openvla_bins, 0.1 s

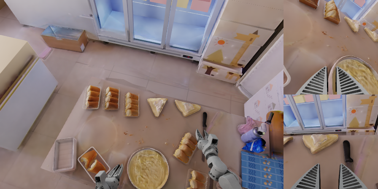R 408 257 1215, 4 -40 91, 98 20 4, 43. L -137 455 1111, 33 -30 89, 88 -23 -41, 18. Camera 1294, 0 -49 -87

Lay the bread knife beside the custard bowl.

140 117 139 128 134 127 94 128 128 128 128 128 128 42
